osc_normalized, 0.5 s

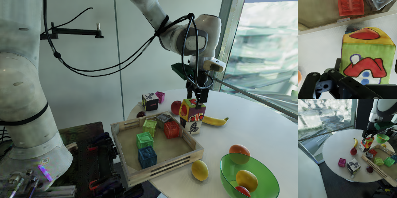R 593 11 149, 0 0 -100, 19 98 0, 88. Camera 189 -450 480, 33 81 -48, 93 -36 2

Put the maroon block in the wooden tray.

[-0.025, 0.422, 0.246, 0.000, 0.000, 0.228, -0.99]
